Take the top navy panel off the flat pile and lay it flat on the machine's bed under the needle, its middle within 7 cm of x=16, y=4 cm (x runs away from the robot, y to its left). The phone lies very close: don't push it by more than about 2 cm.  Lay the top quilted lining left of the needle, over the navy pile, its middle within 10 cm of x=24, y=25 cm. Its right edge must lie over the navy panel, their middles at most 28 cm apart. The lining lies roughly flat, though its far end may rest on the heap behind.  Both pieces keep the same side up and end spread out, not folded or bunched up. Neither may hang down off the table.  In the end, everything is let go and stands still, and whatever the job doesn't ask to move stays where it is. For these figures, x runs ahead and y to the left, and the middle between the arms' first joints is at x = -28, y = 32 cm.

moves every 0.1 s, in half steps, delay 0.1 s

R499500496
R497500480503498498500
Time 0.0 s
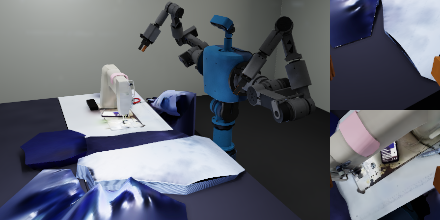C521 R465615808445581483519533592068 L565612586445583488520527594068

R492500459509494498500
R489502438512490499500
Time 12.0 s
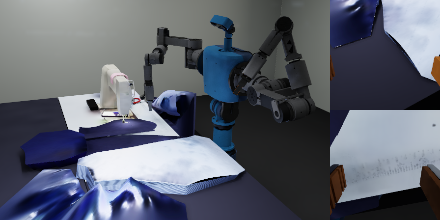C521 R479695776504600502490499599052 L565612586445583488520527594068

R513476508502500493500
R505486504
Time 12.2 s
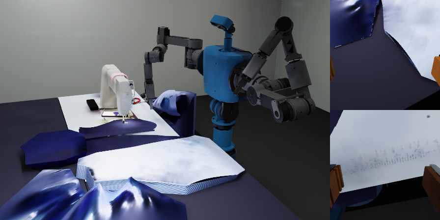C521 R481692777507600503490498599053 L565612586445583488520527594068

R506486505500500497515
R512480509502500496515
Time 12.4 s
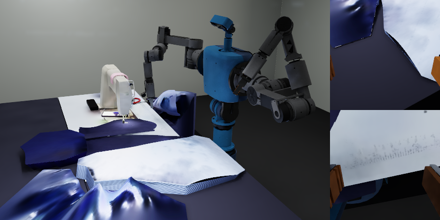C521 R481691777508600503490498599059 L565612586445583488520527594068

R513476508502500493500
R513476508502500493500
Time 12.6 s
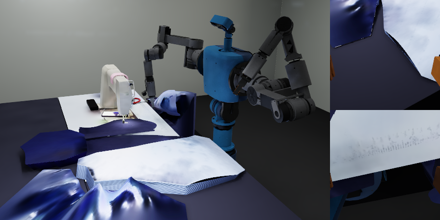C521 R483689778510599504489497599068 L565612586445583488520527594068

R506486505
hold
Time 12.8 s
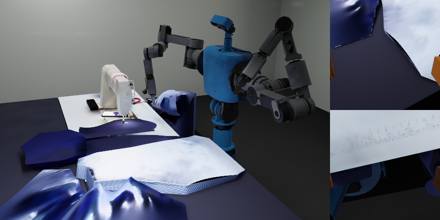C521 R484687779512599505489497599068 L565612586445583488520527594068

hold
hold
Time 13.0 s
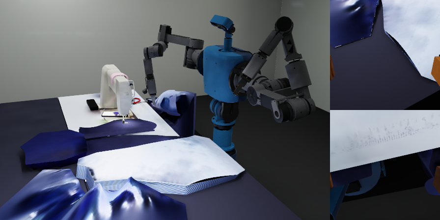C521 R484686779512599505489497599068 L565612586445583488520527594068

hold
L497502500
L486508498504496499500
L474514495509490496500
L463522490511486494500
